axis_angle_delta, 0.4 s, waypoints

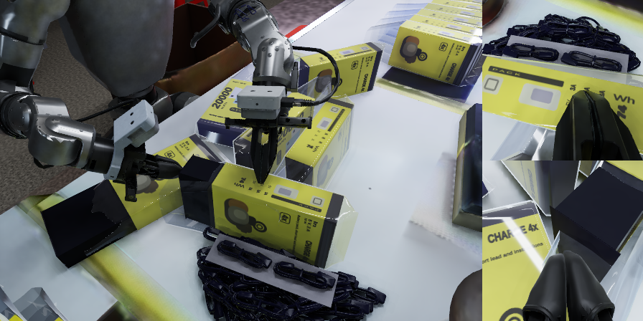R 255 -150 79, 49 68 -54, 82 -57 3, 0. L 384 -110 118, 38 -67 -64, -89 -45 -6, 0. Camera 567 -354 446, -48 53 -70, 78 63 -5

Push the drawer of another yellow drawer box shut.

right position: -0.3 -0.1 -0.3; rotation: -0.37 0.92 -0.16 0.7
left position: -0.1 -0.4 0.3; rotation: 0.33 -0.71 -0.62 1.4
